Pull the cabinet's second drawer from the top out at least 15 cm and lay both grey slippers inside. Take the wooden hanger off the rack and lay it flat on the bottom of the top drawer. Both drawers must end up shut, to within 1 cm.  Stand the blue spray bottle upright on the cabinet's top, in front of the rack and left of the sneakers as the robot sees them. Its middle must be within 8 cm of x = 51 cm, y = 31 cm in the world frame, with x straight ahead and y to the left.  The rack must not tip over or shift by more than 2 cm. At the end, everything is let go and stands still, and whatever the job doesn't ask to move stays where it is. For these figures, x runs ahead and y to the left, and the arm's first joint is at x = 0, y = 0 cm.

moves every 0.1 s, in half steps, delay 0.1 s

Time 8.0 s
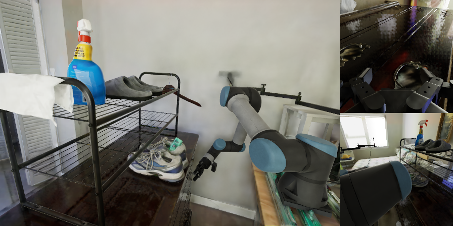C515 R547677487435545438486413452085

hold
hold
hold
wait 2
R502498499500500500460
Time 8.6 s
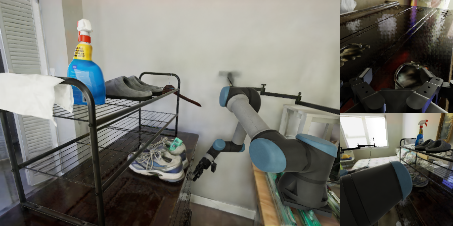C515 R546677486436545438486413452085

R502498499500500500460
R502498499500500500460
hold
R501498502500500500460
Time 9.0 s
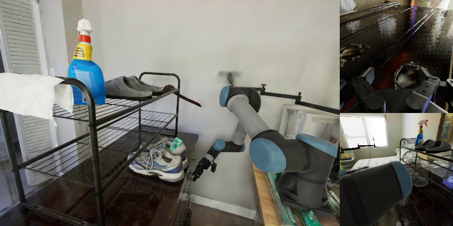C515 R546677486436545438486413452064

R500498503500500500460
R501498504500500500460
R500498503500500500460
R501498504500500500460
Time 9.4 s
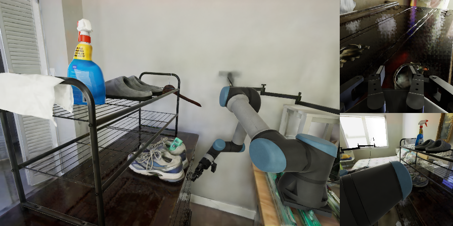C515 R546677486436545438486413452033

R500498503500500500467
R501500502500500500481
hold
hold
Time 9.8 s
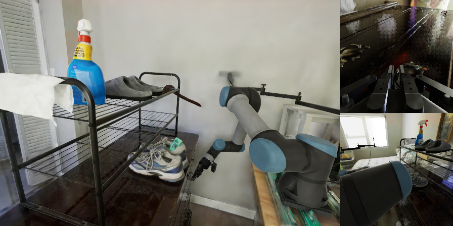C515 R546677486436545438486413452011

R500502500
R500502500500500500514
R510502497500500500490
R523502494500500500490
R535502490500500500490
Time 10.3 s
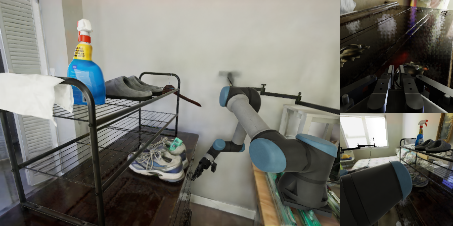C515 R547677486436545438486413452011

R542502487
R546500485500500500484
R500500500500500500491
R500500500500500500491
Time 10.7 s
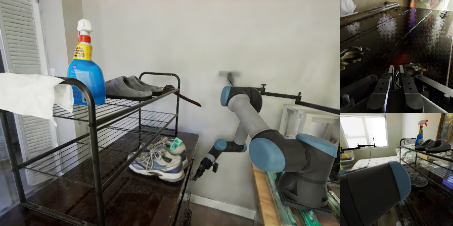C515 R550676485435544438486413452009

R492500503500500500491
R491500501
R493500497
R495500496
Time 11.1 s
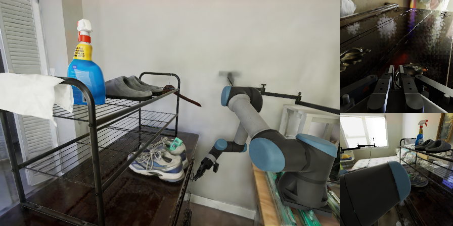C515 R550676485436545438486413452009

R495500496
R507500493
R519500489
R530500486
R539500482
R543500481
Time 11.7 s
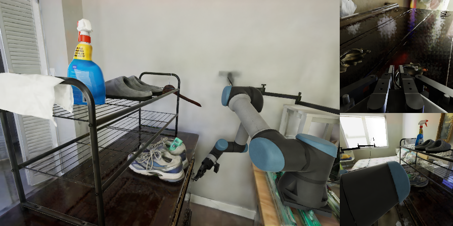C515 R552676485435545438486413452009

R545500480
R543500481
R543500481
R543500481
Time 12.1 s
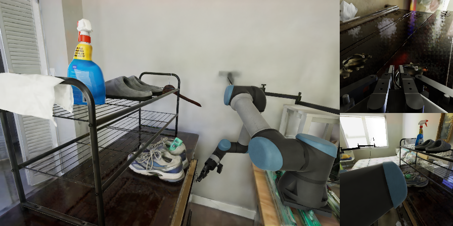C515 R557676483435545438486413452009

R545500480
R548500481
R548500481
R548500481
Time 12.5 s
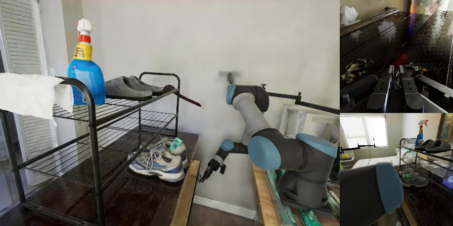C515 R563676481435545438486413452009

R543500481
R543500481
R543500481
R546500482
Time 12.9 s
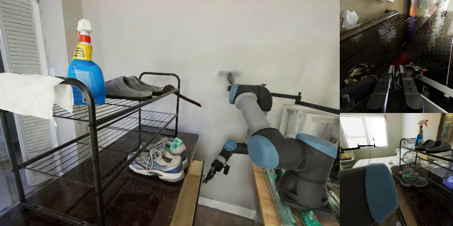C515 R568676480435545438486413452009

R548500481
R548500481
R548500481
R543500481
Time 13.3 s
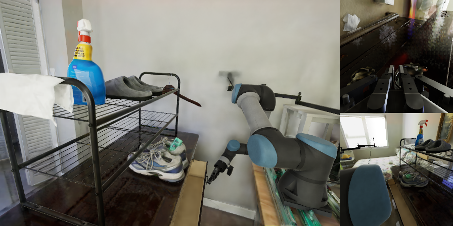C515 R573676478435544438486413452009

R543500481
R543500481
R546500482
R548500481
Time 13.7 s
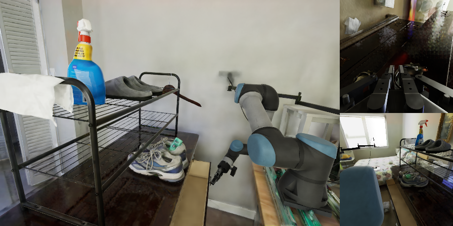C515 R579676477435545438486413452009

R548500481
R548500481
R543500481
R540500484
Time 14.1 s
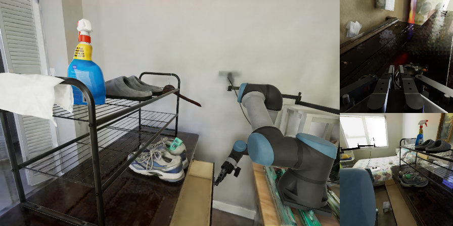C515 R584676475435544438486413452009

R537500483
R534500486
R531500485
R528500487
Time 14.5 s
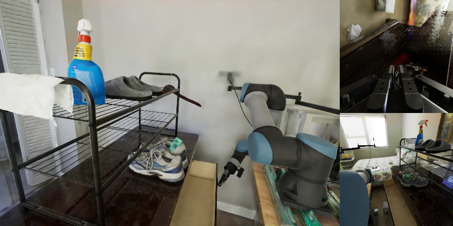C515 R589676474435544438486413452009

R525500487
R523500488
R522502489
R519502489
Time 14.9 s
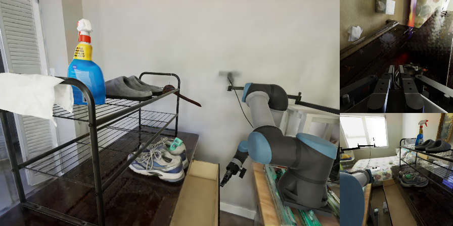C515 R592676473435544438486413452009

R517500490
R516500491
R513500491
R511500492
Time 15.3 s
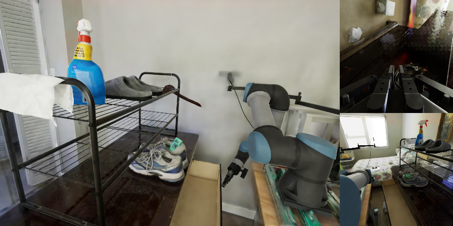C515 R594676472435544438486413452009

R511502492
R510502493
R510502493
R510500493
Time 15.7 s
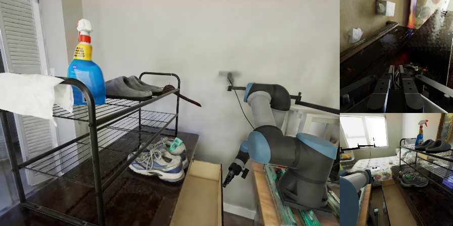C515 R595676472435544438486413452009

R510500493
R509500491
R507502493
R507502493
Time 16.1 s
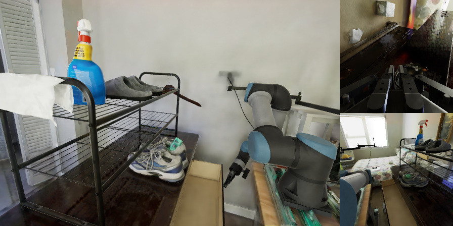C515 R596676471435544438486413452009

R508502494
R508502494
R510500493
R507500493
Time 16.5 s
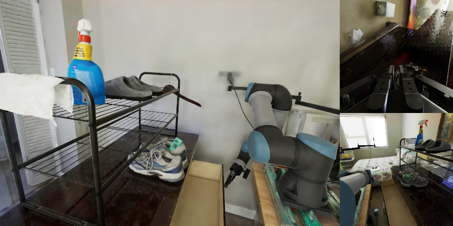C515 R597676471435544438486413452009

R505500494
R504502495
R501502494
R499502496
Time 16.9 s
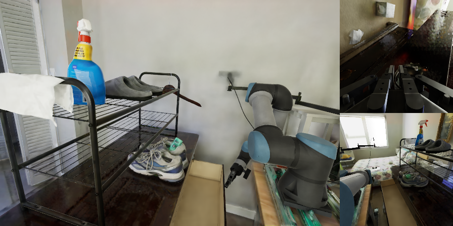C515 R597676471435544438486413452009

R499502496
R499502496
R499502496
R499502496
R499502496500500500526
R499502496500500500526
R499502496500500500526
R499502496500498500526
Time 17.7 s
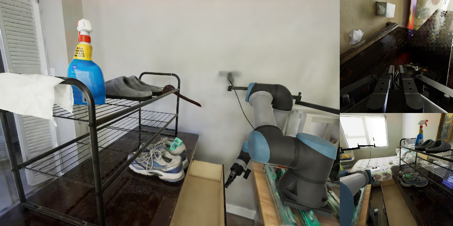C515 R597676471435544438486413452012

R499500496500498500523
R499500496500498500509
hold
hold
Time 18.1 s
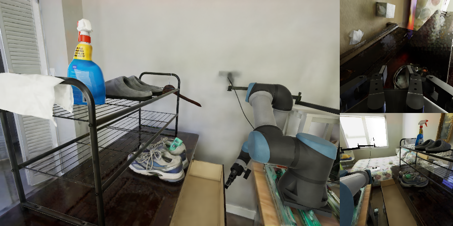C515 R598676471435545438486413452035

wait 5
R517462517502502499500
R535424532504504499500
R520382525512506496500
R500352514519508496500
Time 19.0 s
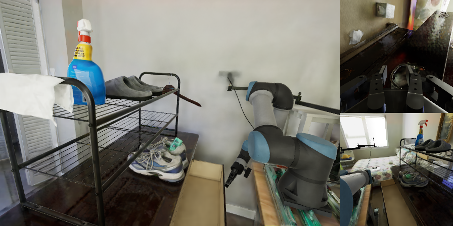C515 R599671472435545439486414451035

R476334497525510494505
R458326486531512495505
R462366485524510495506
R454364481527510496506
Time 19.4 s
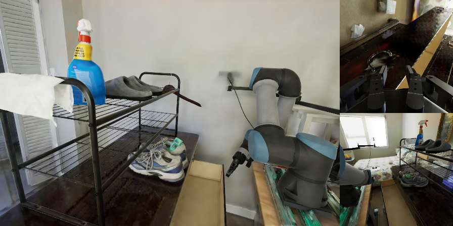C515 R596651472434553446482420443037

R449362480527510496500
R440348474528510495500
R430338471531512495500
R445374475524508495500
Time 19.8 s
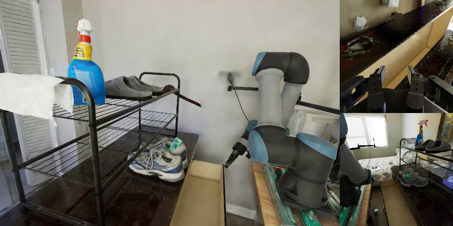C515 R590635470433560455478427435041

R437374471524508495500
R432372467524508495500
R419362462525510494500
R410352456528510495500
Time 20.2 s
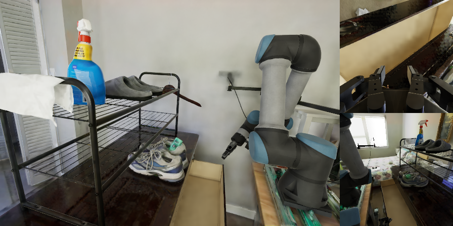C515 R583619466433565464474435429041

R427386463522508497505
R419386459520508498505
R414386456520508498505
R401378450522508497506
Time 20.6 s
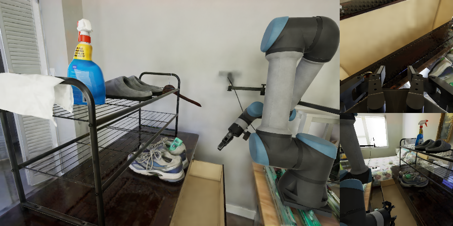C515 R573604462434570473471442424043

R389370444522510497500
R411400455518508497500
R408398450518508497500
R404396448518508497500
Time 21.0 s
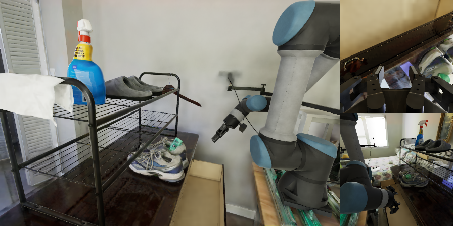C515 R561590456434573481467450420047

R393386443520508498500
R385376439522508497500
R409402452516506498500
R405398450518506497500
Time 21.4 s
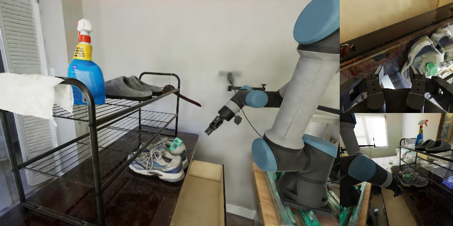C515 R548577450435575490464457417047

R402394449518506497500
R393382446520508498500
R385372442522508497500
R409398455519506499500
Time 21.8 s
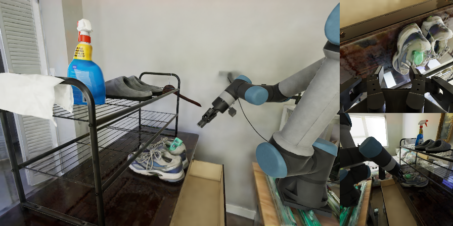C515 R537565443436577497461464415047

R406394454519506499500
R402392452519508499500
R393382446520508498500
R383372443522510497500
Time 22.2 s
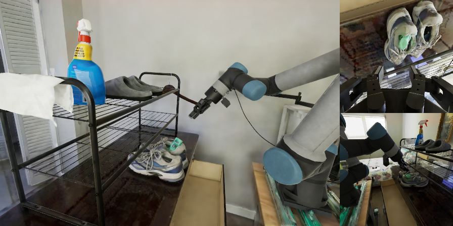C515 R525552437437577505458471414047

R409398455518508497500
R403396454518508497500
R400392453518508497500
R388384450519508499500
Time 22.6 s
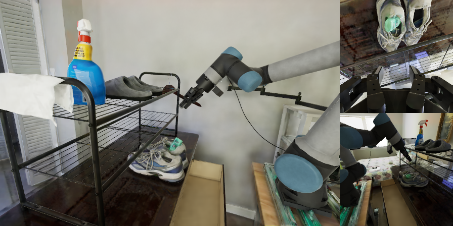C515 R513539431438578513455479413047

R377378445520508498500
R403404456516506498500
R395404457516506498500
R391404457515506497500
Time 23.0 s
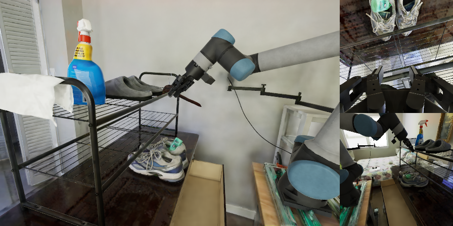C515 R500526425440577521453486413047

R375398456515506497500
R363392453515506497500
R390416463513504498500
R386416464513504498500
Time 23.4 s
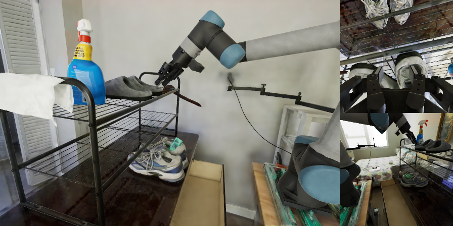C515 R486514420441576527451492413047

R380416463513504498500
R364410462513506498500
R353404460513506498500
R384426468509504499500
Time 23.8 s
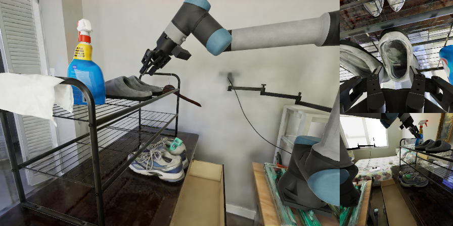C515 R472503416442575532449497414047

R418450478506504498500
R452474488
R475488493
R487496499
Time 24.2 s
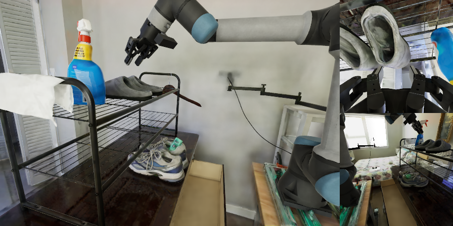C515 R462497413443574535448500415047

R493500500
R496502501
hold
hold
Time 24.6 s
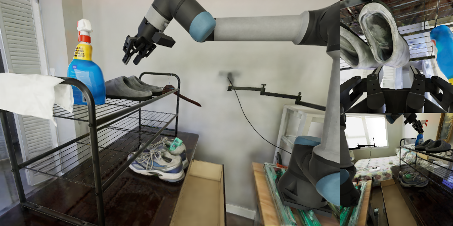C515 R461497413443575535448500415047

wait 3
R500510503498498497500
R492530506492494489500
R480560510483488476500
R473590514470482462500
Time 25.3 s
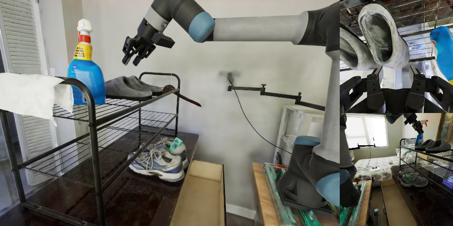C515 R461499413445577533449500414047

R470612516459478453500
R473622517451478449500
R480618517447478450500
R488602514450482457500
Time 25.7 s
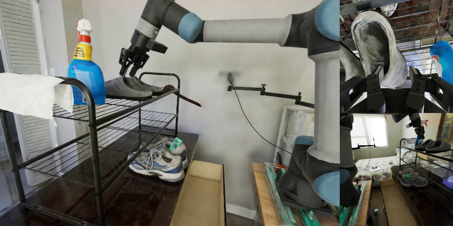C515 R457512415459590514456495410047

R494578509457488467500
R497550507470492479500
R499528506482496488500
R501514504491498494500
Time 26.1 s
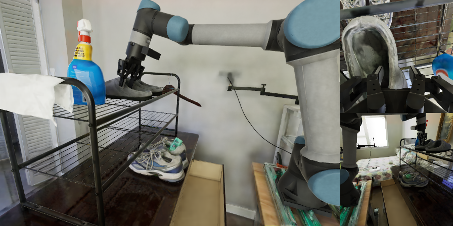C515 R456521415471596497460485410047

R501506504
R501502504
R501500504
hold
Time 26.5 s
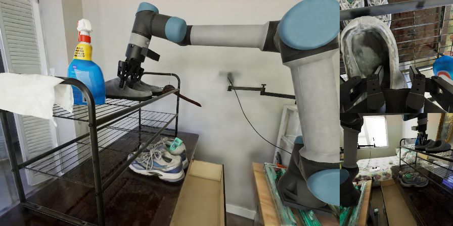C515 R456522416472596495460484410047

hold
hold
hold
hold
R499500498500500500460
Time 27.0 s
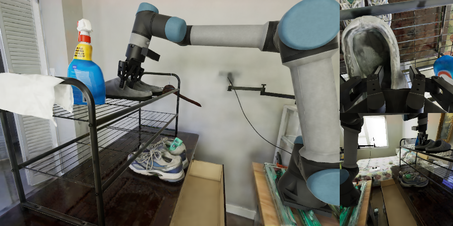C515 R456522416472596495460484410047

R499500498500500500460
R499500498500500500460
hold
R499500498500500500460
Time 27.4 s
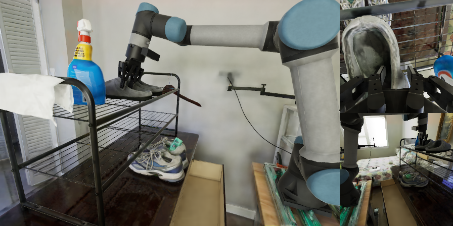C515 R456522416472596495460484410026

R499500498500500500474
R499500498500500500481
R500500497500500500481
R500500497500500500481
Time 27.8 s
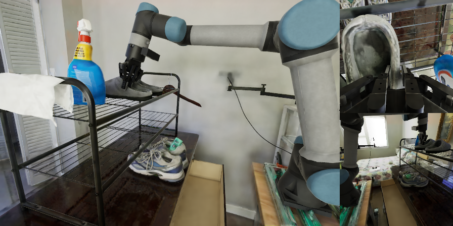C515 R456522416472596495460484410019

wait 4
R514458495
R526414491
R563390475
R597378463
R623378452
R604406460
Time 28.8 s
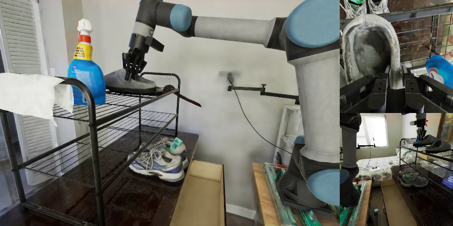C515 R464510412473596495460484410019

R615412458
R621412456
R634406451500498500490
R641404446500484500490
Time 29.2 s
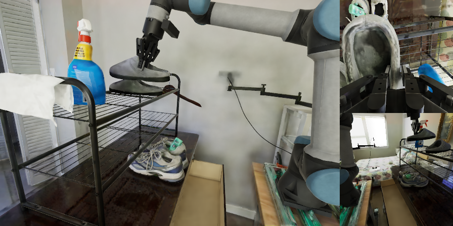C515 R477499407472596495460484410019

R644404447500472500490
R622418454500458500490
R601432462500448500490
R580446470500440500490
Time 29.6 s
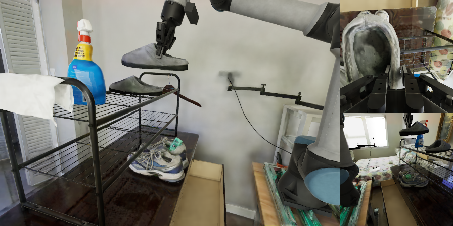C515 R493489400474596492471484406019

R566454475501436502490
R557458479500434503490
R553460482500432503490
R552462483500432503490
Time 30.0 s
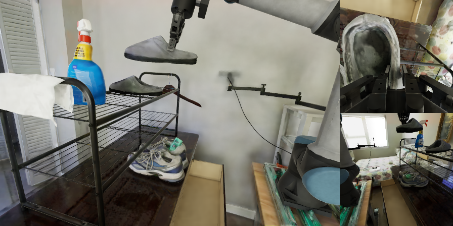C515 R501484397477596485498484401019

R552462483500432503490
R549462482500432503490
R549462482501434502490
R549462482500434500490
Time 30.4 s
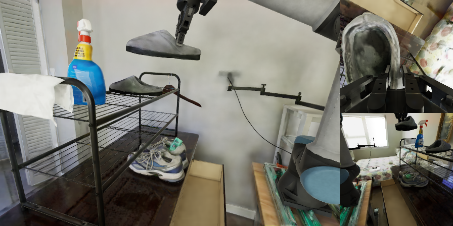C515 R507480394482596479526484405019

R549464482500434500490
R548464485500432500490
R548466485498432501490
R548466485498432501490
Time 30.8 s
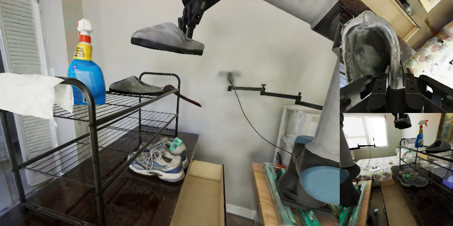C515 R513476392489596475551484416019

R548466485498432501490
R548466485500432500490
R548466485500432500490
R548468485500432500490
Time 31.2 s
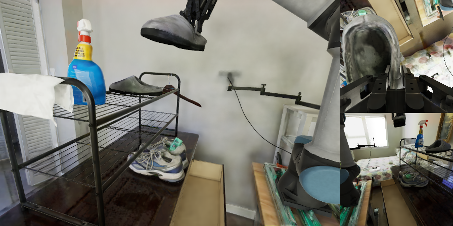C515 R518472390496596472573484433019

R547468484500432500490
R535476487500448500490
R524482493500466500490
R514490495500480500490
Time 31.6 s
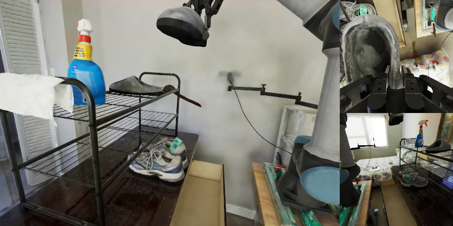C515 R524468388503596472587483454019

R506494498500490500490
hold
hold
hold
